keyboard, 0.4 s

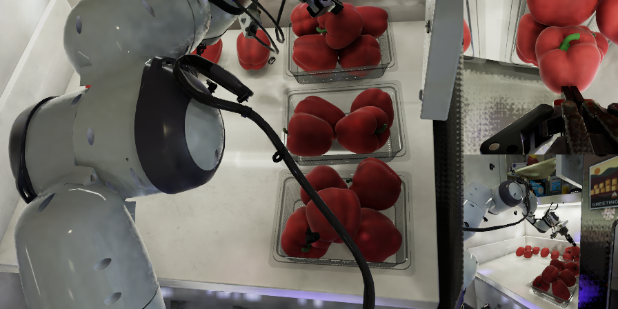R 56 676 792, 62 77 15, -19 -4 98, 4. Camera 848, -17 80 57, 98 21 0

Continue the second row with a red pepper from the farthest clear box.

> a9 f7 s4 i2 q3 j2 z59
